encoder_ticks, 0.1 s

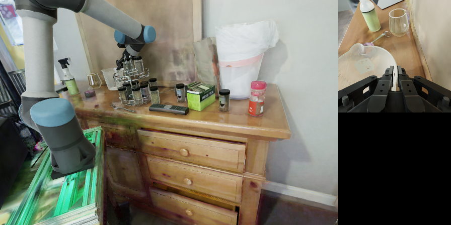R joints -144 -70 97 -101 -42 260, 254 578 151, -59 50 -64, 72 67 -14, 7. Camera 224 -609 355, 24 86 -44, 94 -32 -12
409,1251,3151,903,1575,5001,7

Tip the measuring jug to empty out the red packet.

409,1250,3149,904,1575,5001,0
